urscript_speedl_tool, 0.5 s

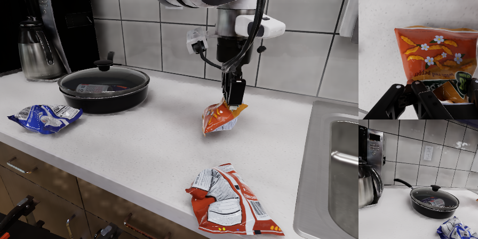R 115 251 518, -1 100 -2, 1 2 100, 49. Camera 323, 0 47 88, 100 1 0

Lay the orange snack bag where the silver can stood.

speedl(in_tool([0.281, -0.068, -0.004, 0.00, 0.00, 0.37]), a=5)
rq_move(229)
